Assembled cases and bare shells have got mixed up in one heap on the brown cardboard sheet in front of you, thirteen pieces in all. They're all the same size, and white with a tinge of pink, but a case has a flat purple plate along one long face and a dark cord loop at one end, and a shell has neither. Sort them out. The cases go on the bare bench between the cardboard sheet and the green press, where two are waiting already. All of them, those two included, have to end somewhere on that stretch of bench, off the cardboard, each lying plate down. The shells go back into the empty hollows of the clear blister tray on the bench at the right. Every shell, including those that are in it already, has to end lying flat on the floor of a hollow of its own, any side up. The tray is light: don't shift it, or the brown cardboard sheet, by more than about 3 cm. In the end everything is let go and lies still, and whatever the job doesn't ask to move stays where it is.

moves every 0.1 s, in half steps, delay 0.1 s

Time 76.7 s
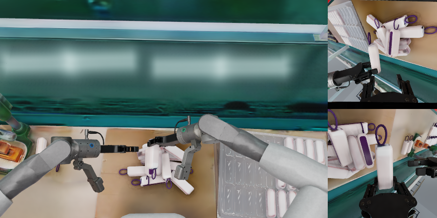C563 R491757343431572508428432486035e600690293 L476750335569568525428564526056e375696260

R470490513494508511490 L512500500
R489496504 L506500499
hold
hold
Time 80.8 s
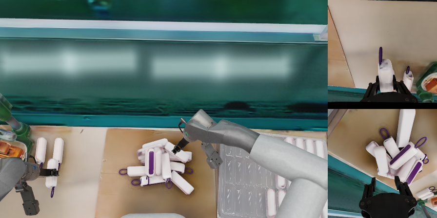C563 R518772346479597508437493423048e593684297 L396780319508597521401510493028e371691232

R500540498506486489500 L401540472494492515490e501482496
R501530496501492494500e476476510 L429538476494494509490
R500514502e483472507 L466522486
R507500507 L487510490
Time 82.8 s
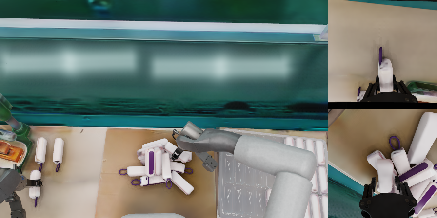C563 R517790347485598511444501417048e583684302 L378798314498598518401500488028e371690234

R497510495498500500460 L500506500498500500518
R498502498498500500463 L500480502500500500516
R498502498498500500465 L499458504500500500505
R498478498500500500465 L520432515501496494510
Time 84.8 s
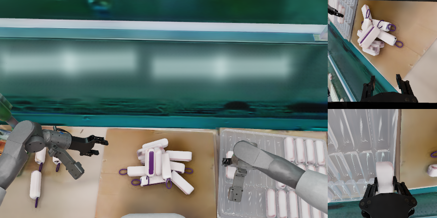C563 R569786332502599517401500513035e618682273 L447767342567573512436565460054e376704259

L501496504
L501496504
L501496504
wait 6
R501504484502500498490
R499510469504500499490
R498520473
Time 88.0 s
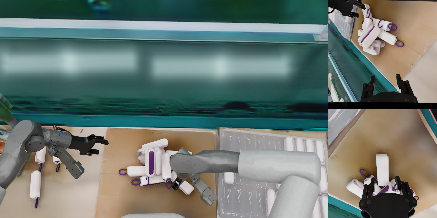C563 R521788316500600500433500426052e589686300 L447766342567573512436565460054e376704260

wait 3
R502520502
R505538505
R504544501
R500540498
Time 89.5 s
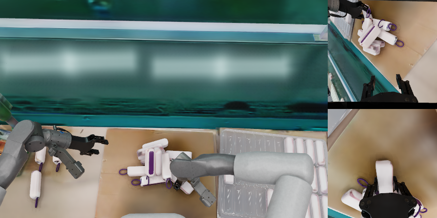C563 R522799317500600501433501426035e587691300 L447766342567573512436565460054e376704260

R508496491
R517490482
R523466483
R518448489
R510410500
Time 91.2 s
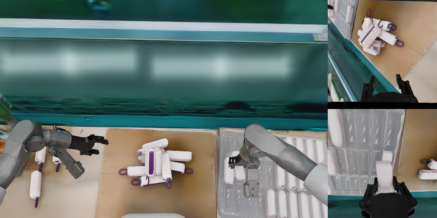C563 R573774328500600501400500501035e617676271 L447766342567573512436565460054e376704260

R528568500498516500490e505542505
R508536499498508500490
R502512498
R501498504
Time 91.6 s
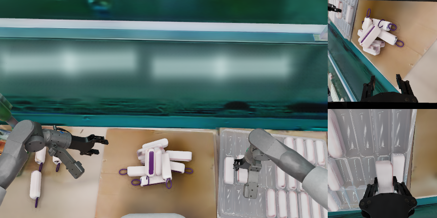C563 R579786328500600499401500512035e618682271 L447766342567573512436565460054e376704260

R501498504
hold
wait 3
R498514500502504500490
R498528498504510501490
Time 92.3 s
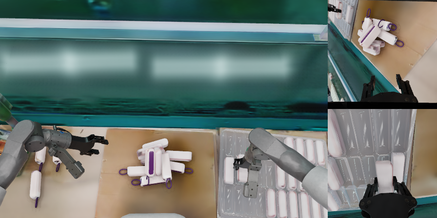C563 R579786329500600500401500513035e618682272 L447766342567573512436565460054e376704260

R499534494502508500490
R499532494
R501518496498500500514
R500508498498500500509
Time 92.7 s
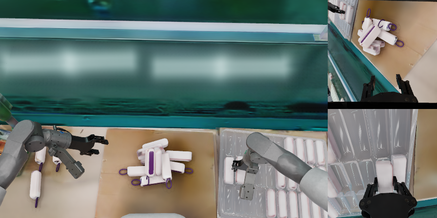C563 R579791328500600501401500517036e618684272 L447766342567573512436565460054e376704260

R500480500500502500507
R498458500
R465444519502514502500
R432444536502526502500
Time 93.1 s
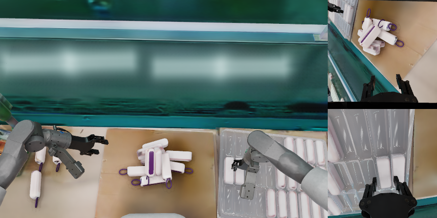C563 R578787328500600500402500520044e617682273 L447766342567573512436565460054e376704260

R399458551502536500500
R386472557502544498500e437496579
R380484556500548498500e424504583
R378494555500552500500
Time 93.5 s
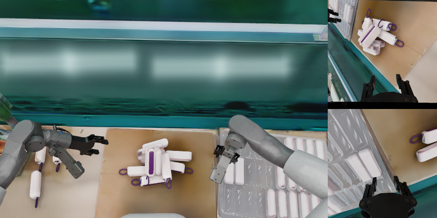C563 R557779338500600500412499548044e607680285 L447766342567573512436565460054e376704260

R377500557502554500500
R376502555500556500500
R376506553500554500500
R376510555500550500500e376516553
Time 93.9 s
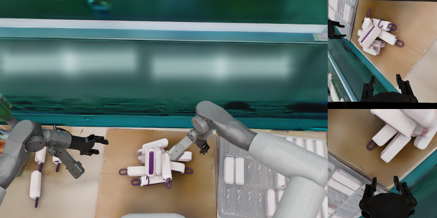C563 R532778350500600501439499579044e588683299 L447766342567573512436565460054e376704260

R382516552500544500500e372520542
R390518555502540498500
R417522539500526498500
R441524525500514500500
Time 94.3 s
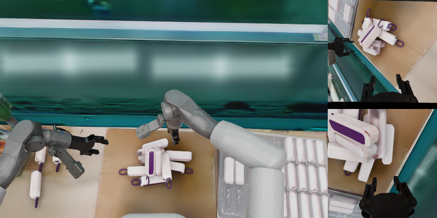C563 R509781360500600501466499594044e565687307 L447766342567573512436565460054e376704260

R475516514500508500500
R493506503
hold
hold
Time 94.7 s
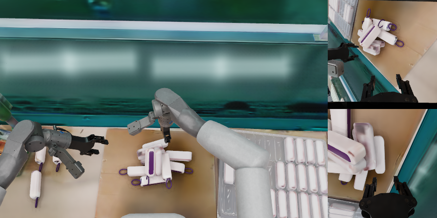C563 R504783363500600501470499595044e557691308 L447766342567573512436565460054e376704260

hold
R501478496498488502509
R501454492495474503509
R504428476491450507506
R505416454487430508500
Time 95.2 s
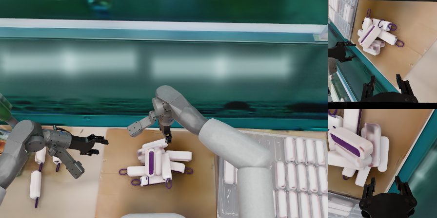C563 R504778360498600497456502590051e559687307 L447766342567573512436565460054e376704260

R509432433486420510500
R509454418484418512500e532448491
R511488407482416511500e519462493
R515510409484416510500
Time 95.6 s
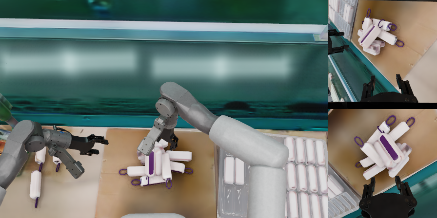C563 R504766344496598482413505550052e565680306 L447766342567573512436565460054e376704260

R514548411482418509500
R509572418480420509500
R505574442485446506500e470526507
R501564468489470502500e467512505
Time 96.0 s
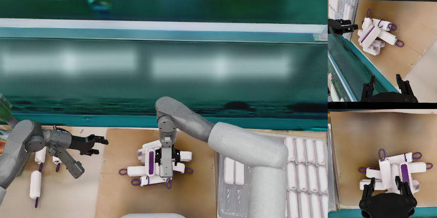C563 R506775327502595470400501495052e565682306 L447766342567573512436565460054e376704260

R509532493496488499500
R504512499
hold
hold
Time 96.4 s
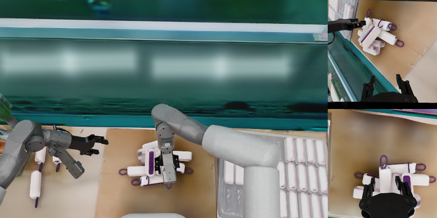C563 R507781324505594467401500486052e563683307 L447766342567573512436565460054e376704260

R502508490524502502500
R502516478546502505500
R499522467543498507500
R500532474538500506500
R505536485520500501500
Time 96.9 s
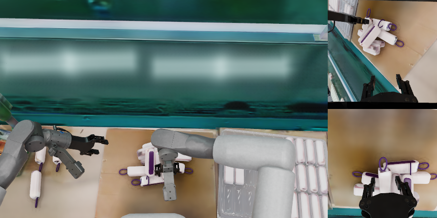C563 R507786323501600495401500488052e570678305 L447766342567573512436565460054e376704260

R504534488
R499528508
R497522520
R497510530
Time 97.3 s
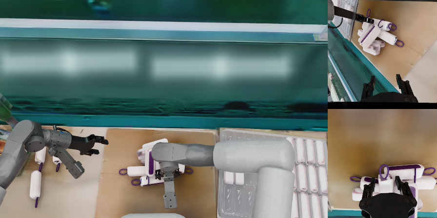C563 R507792322501600501401501488052e570680305 L447766342567573512436565460054e376704260

R497504532
R497500520500500500460
R497502506500500500460
R498502500500500502460
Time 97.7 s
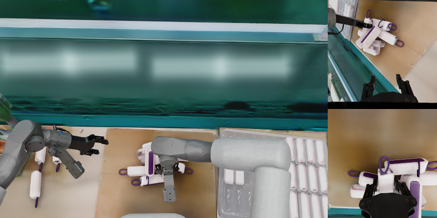C563 R507793327501600501401501488038e569681306 L447766342567573512436565460054e376704260

R498502500500500502464
R498500498500500500464
R500500498500500500464
hold
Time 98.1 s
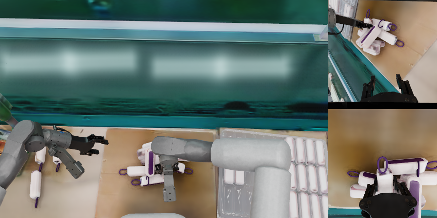C563 R506793327501600501401501488036e569681306 L447766342567573512436565460054e376704260

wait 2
R500482500 L512492502502502500500
R500462500 L523484506504506501500
R493422507498502522490 L551466510508514499500
R486396510497504542490 L568454515512520498500
R470384524494508562490 L586444518516528499500
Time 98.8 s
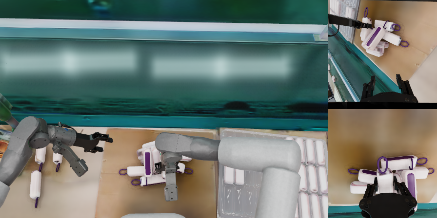C563 R505783326490600499401490488036e576678303 L453763344567573511434567466054e378704264

R449386526492506576490 L590444520518532499500
R435410538492506574490e578548468 L588448522516528499500
R423434540492506565490e538566488 L580456521514522498500
R434466532493506545490 L560474516508514499500
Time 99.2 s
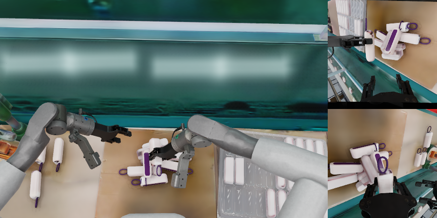C563 R493762332443582494418443493036e594680296 L471753348570572505429570488054e383706274

R453486527496504528490 L543490511504506499500
R475496514498500512490 L519498505
R493500505 L506500499
hold
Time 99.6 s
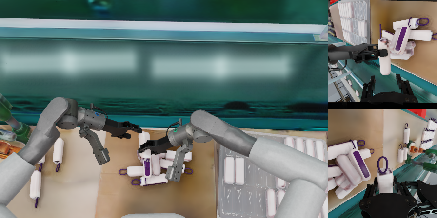C563 R485759336429570493430429497036e594687297 L478750349570571504429570493054e387707280

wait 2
L510512500
L520524499500502500500
L535536497
L538542500
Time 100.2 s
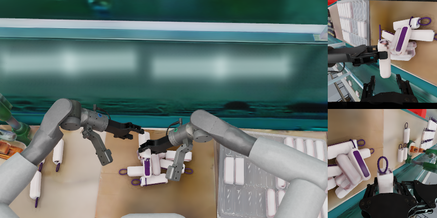C563 R485759336429570493430429496036e594687297 L481753350570571504429570494054e388708281

L533536499
L523528498
L510516500498500500460
L504508499498500502460
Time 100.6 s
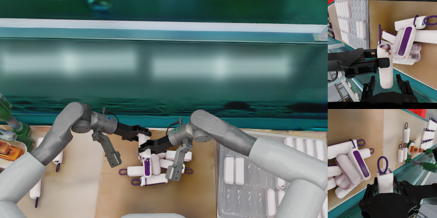C563 R485758336429570493430429496036e594687297 L486759350570571504429571494049e391711283

L500504500500500502460
L502502500500502500473
L500502500500502500473
L500502498500500500473
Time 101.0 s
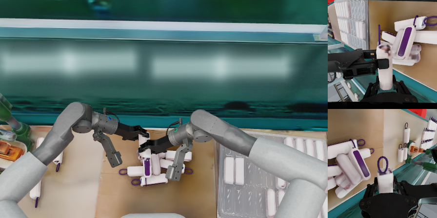C563 R485759336429570493430429496036e594687297 L487759350570571503429570494028e392712283

hold
hold
hold
hold
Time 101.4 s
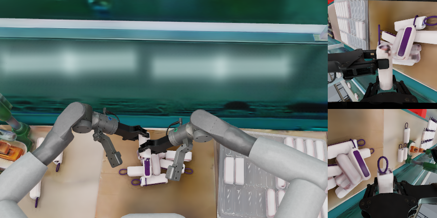C563 R485759336429570493430429496036e594687297 L487759350570571504429570494028e392712283

R498500500500502500515
R498500500500502500515
R514484500500500500513
R532470503
R563460512494522489500 L477506494499500504490
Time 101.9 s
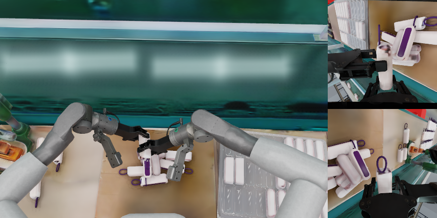C563 R486757336429570493430429496049e595686296 L487760349570571503429570494028e391712282

R583460515487542480500 L452514484498500510490
R592486521482556471500 L411528472498498522490
R592514523477566466500 L387536462497498530490
R584536518473570465500 L369538457498496536490
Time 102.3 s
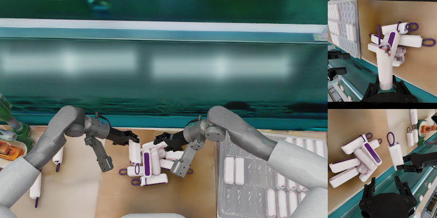C563 R502752340442581506423443529049e602679290 L474764345562578503422562492028e387709278

R574542516475570468500e500502500 L367540456498496540490
R563554512475570468500e488512514 L368540454497498542490
R552560506472572471500 L368540454497498544490
R547570508472572471500 L368542454497498544490
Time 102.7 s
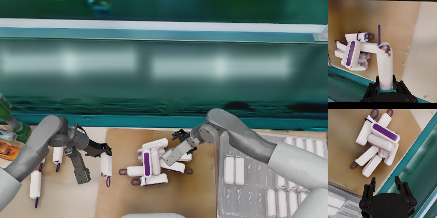C563 R517762344468594514441469575049e601678290 L447773335536593502407536490028e379704267

R547576510474574472500 L371544455497498542490
R539588506474572474500 L373546455498498538490
R532594503476568476500 L378550454497498532490
R518582499482548483500 L409544463497498522490
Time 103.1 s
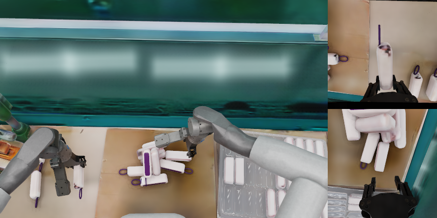C563 R526777347493600506486493599049e592683297 L420782327508600501401508488028e375701259

R509566497490528488500 L439538474498498512490
R505536497495514495500 L474520488
R501514496 L489508492
hold
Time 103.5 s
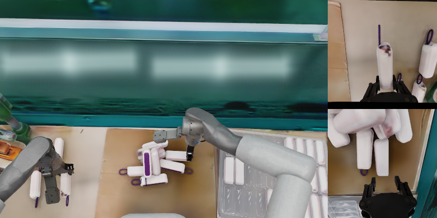C563 R528788347500600501504499600049e586690301 L409788323500600500401500487028e374700254

hold
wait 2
R503518492 L498518502
R504536486498502500500 L497538504
R502540486 L500550502
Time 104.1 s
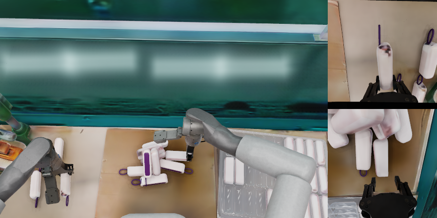C563 R528790347500600501504499600049e586691301 L409790323500600501401500487028e374701254

R501534494 L500550500
R500526498 L500540498
R500524498 L500530498
R500524498 L502514500498500500519
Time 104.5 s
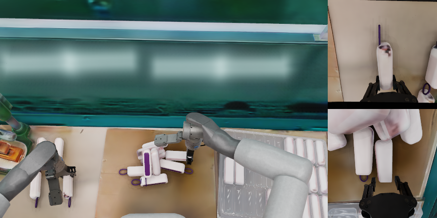C563 R529796346500600500505500600049e585695301 L409799323500600500401500487028e375703256

R498524498 L502506500498500500519
R498514498500500500460 L502482500500500500516
R500506500500500500460 L500462500
R500500500500500500462 L514430512502496488510
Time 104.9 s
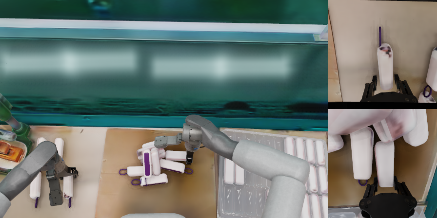C563 R529799345500600500505500600037e585697301 L409798322500600499401500487045e375703256

R500500500500500498465 L529410523504490476510
R500476498500498498465e500476502 L552406541506482462507
R500452498500498500465 L577414551504478450500
R522416502500474500490 L588428559503474444500
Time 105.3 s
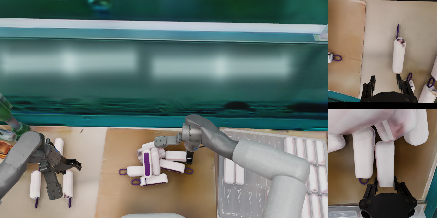C563 R529797345501600499505501600036e586694301 L419782326522597500405522478054e374700254

R547394499500452500490 L593438564503472442500
R589402500504432499490 L592450559504476448500
R617424492504420499490 L589458553503480456500
R636454483500416498490 L569472537501488470500
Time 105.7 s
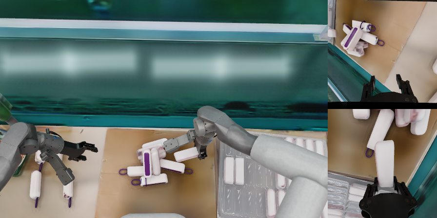C563 R540779344500600500465500594036e594679295 L438770338558581510426557463054e375701257

R636470485500416500490 L548482528501494482500
R639492482498416500490 L524492516499496492500
R639504482500416500490 L509496506
R634522483500426500490
